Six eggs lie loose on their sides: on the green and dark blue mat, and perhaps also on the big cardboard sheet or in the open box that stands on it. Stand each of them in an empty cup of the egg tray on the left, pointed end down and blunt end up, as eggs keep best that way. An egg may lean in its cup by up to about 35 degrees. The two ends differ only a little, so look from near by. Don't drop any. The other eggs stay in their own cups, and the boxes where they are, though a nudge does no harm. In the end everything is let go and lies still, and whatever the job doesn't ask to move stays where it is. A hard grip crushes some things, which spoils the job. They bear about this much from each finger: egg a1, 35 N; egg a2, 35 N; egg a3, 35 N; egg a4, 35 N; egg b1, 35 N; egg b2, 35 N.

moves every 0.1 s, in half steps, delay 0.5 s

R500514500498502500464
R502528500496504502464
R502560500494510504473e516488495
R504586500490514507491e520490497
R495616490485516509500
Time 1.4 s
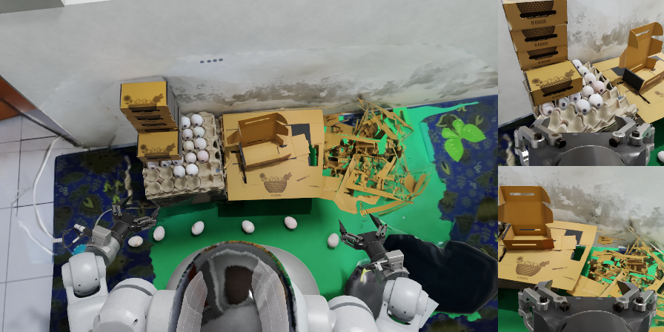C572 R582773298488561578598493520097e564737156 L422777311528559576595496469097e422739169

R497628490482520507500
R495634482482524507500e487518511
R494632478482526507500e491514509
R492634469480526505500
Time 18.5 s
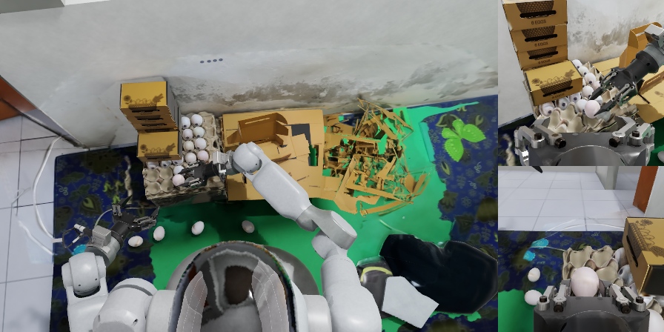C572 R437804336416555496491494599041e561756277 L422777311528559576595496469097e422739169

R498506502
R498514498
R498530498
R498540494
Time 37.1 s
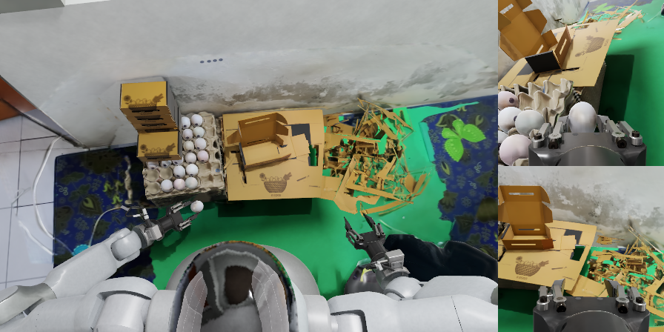C572 R582773298488561578598493520060e625645238 L453818316565550557547533418041e362717225

L402504553509442465500
L435516541506458473500
L464518525503474484500e560570449
L485510513501488492500e545544459
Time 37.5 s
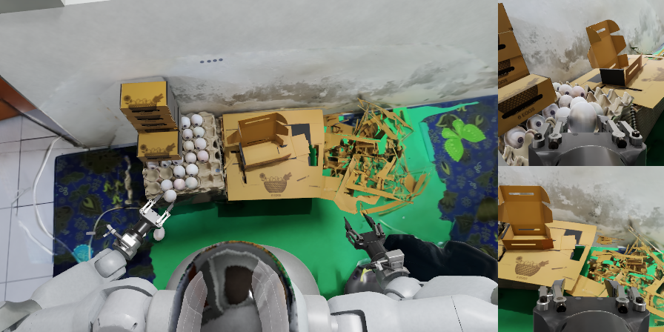C572 R582773298488561578598493520060e625645238 L431804323546526585584518449041e362712217

L490500505502494498500
L492498505
L498500502
hold
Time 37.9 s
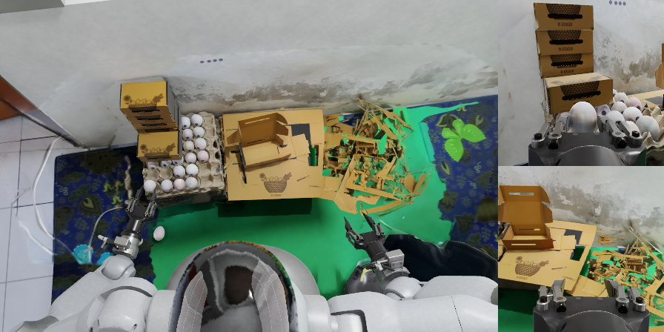C572 R582773298488561578598493520060e625645238 L416804332518514597598499482041e370725206

hold
hold
L500508500
L500516498
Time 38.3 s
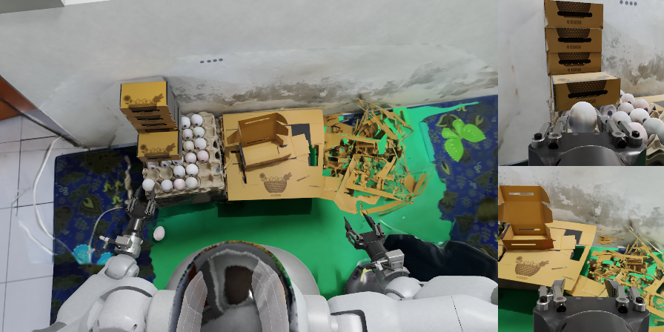C572 R582773298488561578598493520060e625645238 L414805333515513598599497486041e376730201

L502528496
L502538496e544542477
L502538498e550544472
L492532499
L494516502
L498510500e525518486
L502506500500502498514e531518482
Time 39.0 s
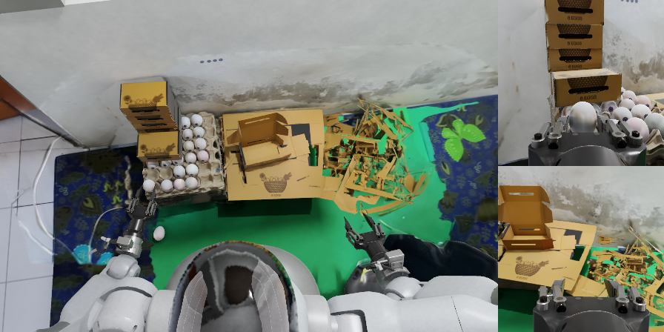C572 R582773298488561578598493520060e625645238 L415809333515512598599498485041e378733201

L496504500500500498508
L494502500
L500504498
hold
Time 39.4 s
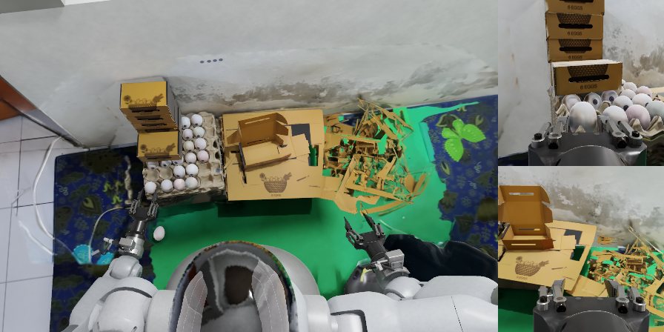C572 R582773298488561578598493520060e625645238 L414814333514513598599498486041e384739198

hold
hold
L499492492
L499484484
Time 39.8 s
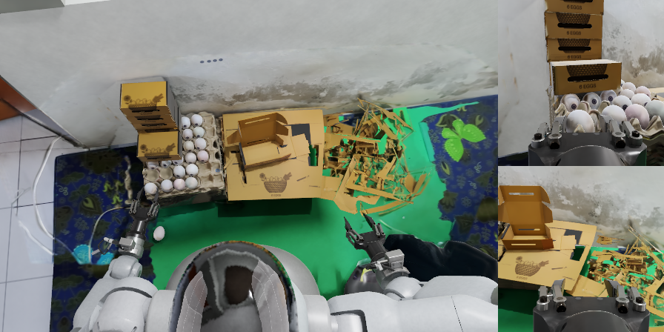C572 R582773298488561578598493520060e625645238 L414814333515512598599497485049e388740195

L496466468e507474457
L493452458498500502500e508460443
L491496436486498503513
L492542422476498504513
L494580418470498504509
L496592422468498504500e522488468
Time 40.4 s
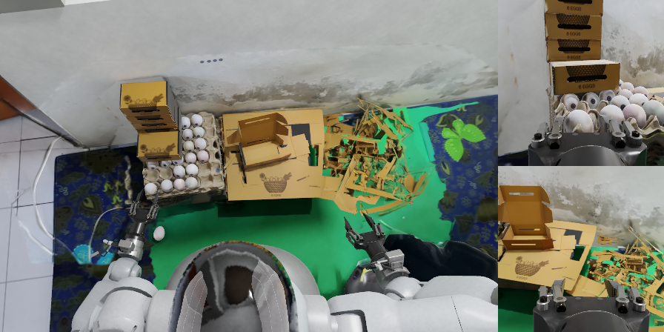C572 R582773298488561578598493520060e625645238 L414813330515513598599497485049e387738193

L496598424468498504500e526498472
L492600422468496504500
L492602424468496504500
L496602424466496504500
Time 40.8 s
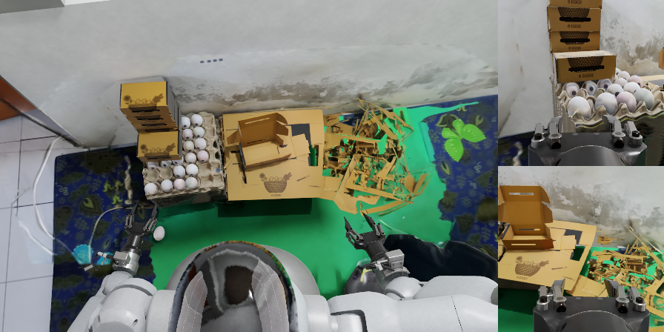C572 R582773298488561578598493520060e625645238 L412816317513525596599497487060e388731184

L497592430470498504500
L498576444476498504500
L497554460482498503500e514510497
L498534474488500503500e512508495
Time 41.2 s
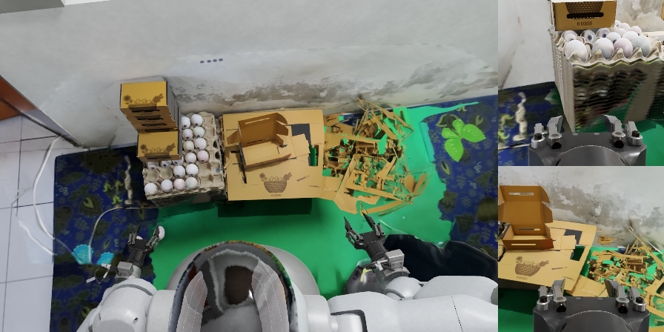C572 R582773298488561578598493520060e625645238 L411836302511546588599497489061e391730180

L497514490
L496502500
hold
hold
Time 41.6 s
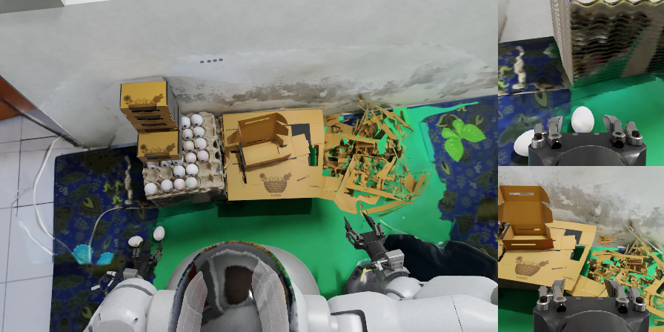C572 R582773298488561578598493520060e625645238 L411853288508563577600498491061e392731180

hold
hold
L501508510
L503516518500502500500
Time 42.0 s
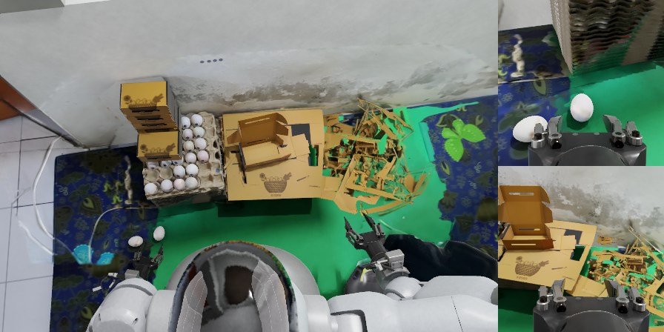C572 R582773298488561578598493520060e625645238 L411856286507566575600499491061e394732179

L506528530
L507540536500502500500
L507538536
L504534530
L503522518
L503514510
L502510502500502500494
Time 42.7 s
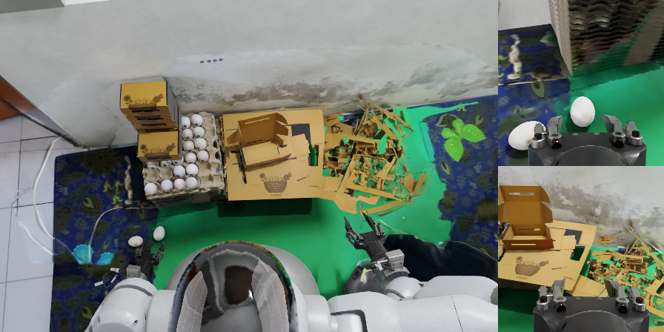C572 R582773298488561578598493520060e625645238 L411860291508566575600499491061e394736182

L502506500500502498494
L500502498500500500487
L500500500500500500487
L500500500500500500487
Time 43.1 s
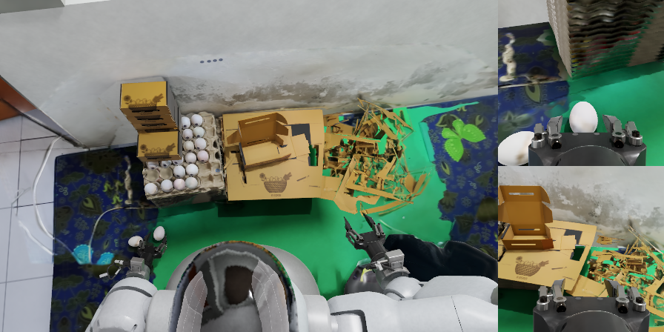C572 R582773298488561578598493520060e625645238 L412865297508565575600499490061e396742187

L500500500500500500487
L500500500500500500491
L500500500500500500493
L500500500500500500494
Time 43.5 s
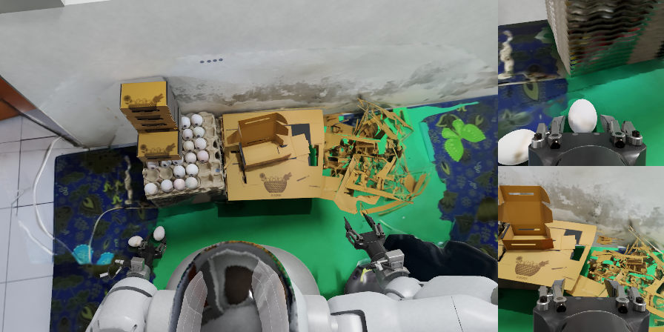C572 R582773298488561578598493520060e625645238 L412866297509566575599498490050e396743188

L500488498500500500494
L500476494500500500504
L500458496497520512500
L502448500494538523500
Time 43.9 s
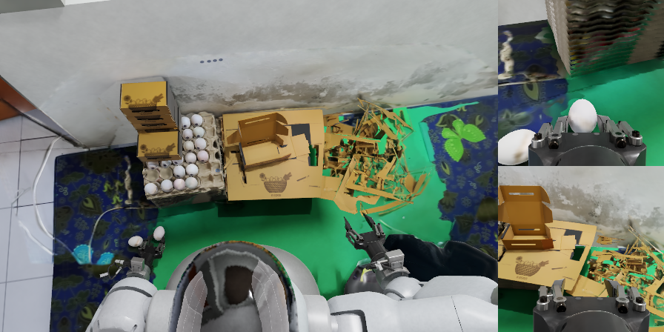C572 R582773298488561578598493520060e625645238 L412866297509566575599498490042e396742188

L509426519494556533500
L522414528493566537500
L527404540495570540500
L533400544497574540500e414416579
L537400541497574542500e425416592
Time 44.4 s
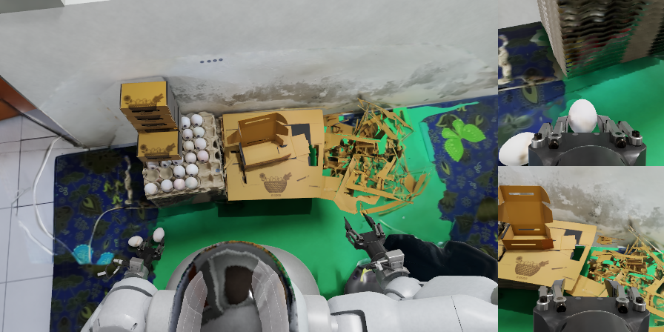C572 R582773298488561578598493520060e625645238 L412861295512568572598503480042e390737188

L533400544497570544500
L535398546499570544500
L533398546501572544500
L530404548503570546500
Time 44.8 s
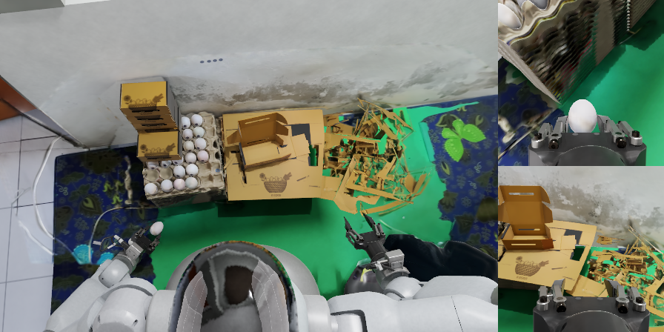C572 R582773298488561578598493520060e625645238 L414846299523577559574526438042e371721200

L524406552508570548500
L513412563510570547500
L503420570512568549500
L492436581516568549500
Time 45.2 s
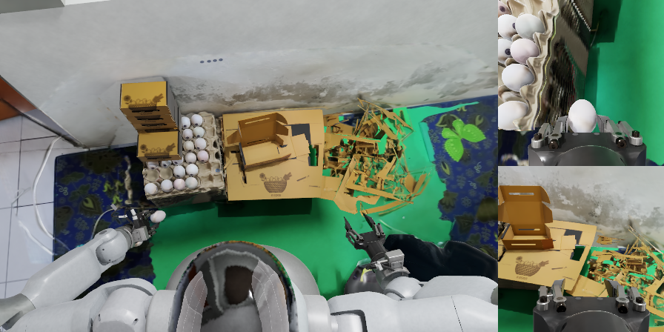C572 R582773298488561578598493520060e625645238 L417826308522587545522541411042e359702223

L486454581516568549500e548424601
L474482580514566551500e555446598
L468502579514564551500
L466526561512558547500
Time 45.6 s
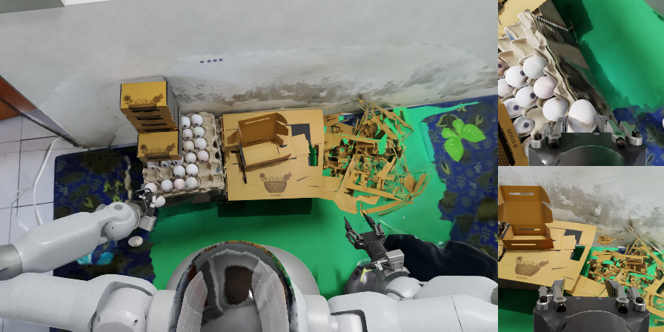C572 R582773298488561578598493520060e625645238 L419808320511591541462542417042e358679252

L469540546509552541500
L478540524504538530500e534516552
L485526515503524518500e512520523
L492512507503510508500
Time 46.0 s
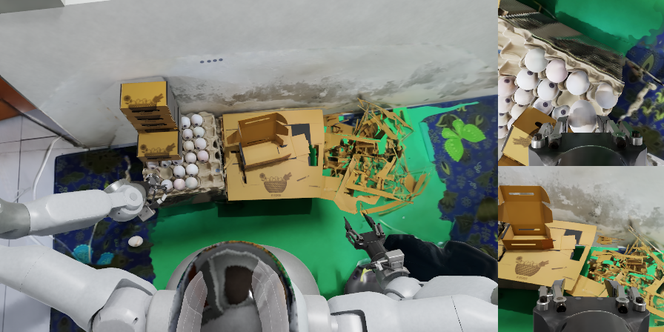C572 R582773298488561578598493520060e625645238 L415800337501588548416527453042e368664274

L496504504
hold
hold
hold
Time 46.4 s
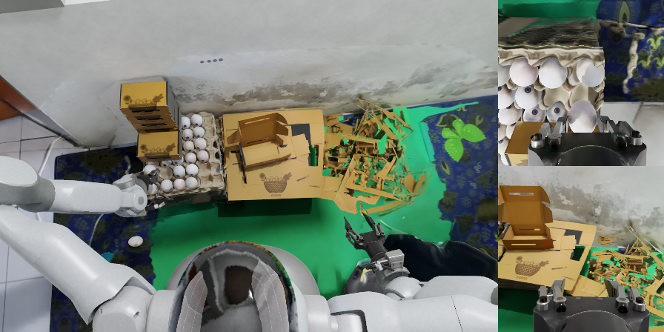C572 R582773298488561578598493520060e625645238 L411805346496584554401505485042e378662289

hold
L500508500
L500516496
L502530496
L502538500e490542501
L502536502e486544495
L498530500
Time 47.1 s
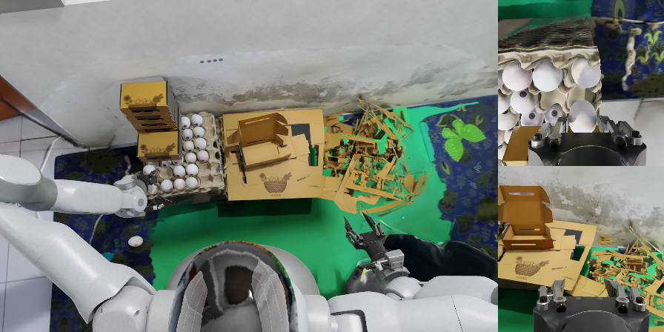C572 R582773298488561578598493520060e625645238 L410807347495584555401502487042e379664290

L500518502
L500510502
L502504504500500498514e485514485
L502502502500500498508e481514481
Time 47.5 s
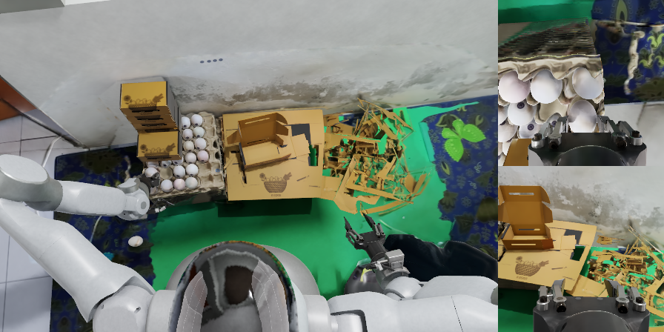C572 R582773298488561578598493520060e625645238 L410813346495584555401502488042e379669292

hold
hold
hold
hold
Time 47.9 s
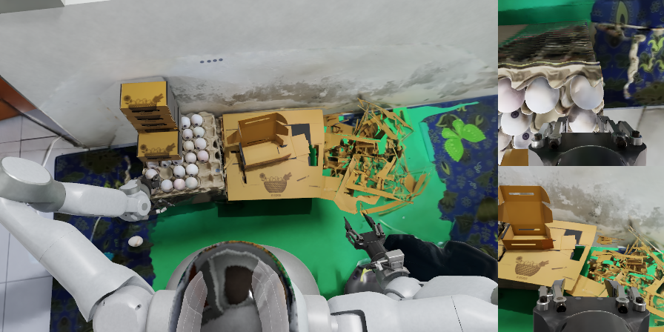C572 R582773298488561578598493520060e625645238 L410816346495584554401502488043e378673292

L500488494
L501476492
L511464489499500492500
L517460489499502484500
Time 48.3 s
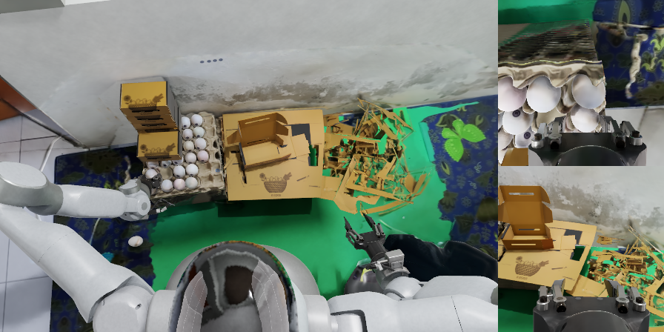C572 R582773298488561578598493520060e625645238 L410816346496584555401503488050e376674290

L505460484504498468512e427498379
L488462479507494453512e411522326
L471470464507486455508
L469468464509482461500
L475474456509478463500
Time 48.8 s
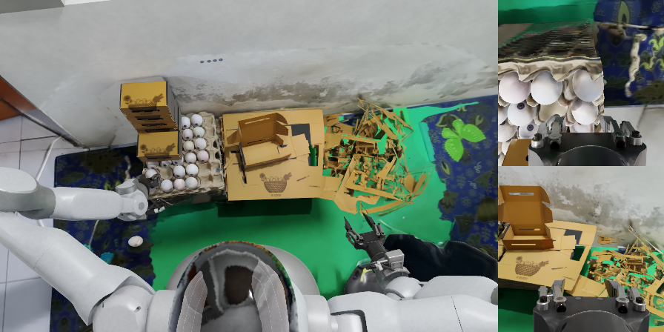C572 R582773298488561578598493520060e625645238 L411811345498584554401506488050e372672283

L466478450510476469500
L468482444510474467500
L470484440511472465500
L463490433513464465500
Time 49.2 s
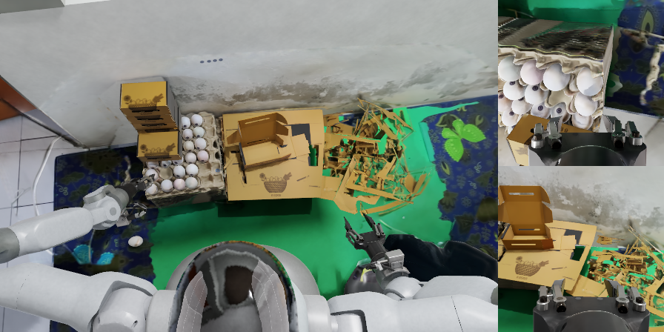C572 R582773298488561578598493520060e625645238 L408804340519578559408535483061e359673257

L463498429515456463500
L466512424515452461500
L468520426515450461500
L471534430513446465500
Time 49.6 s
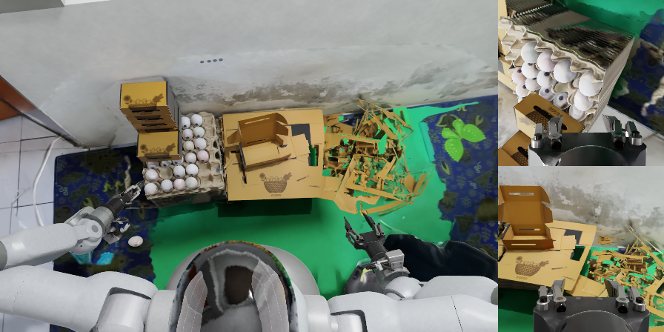C572 R582773298488561578598493520060e625645238 L403799331527566570425560472061e360666254

L479544435512444467500
L490556445506446471500
L492564450500448474500
L499572462494448476500
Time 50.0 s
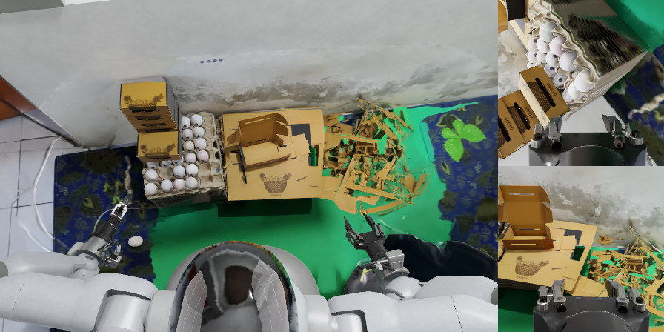C572 R582773298488561578598493520060e625645238 L396799316518550585457581461061e357675249

L506580469490448479500
L512588479484450479500
L515596483478452480500
L517594491475458484500
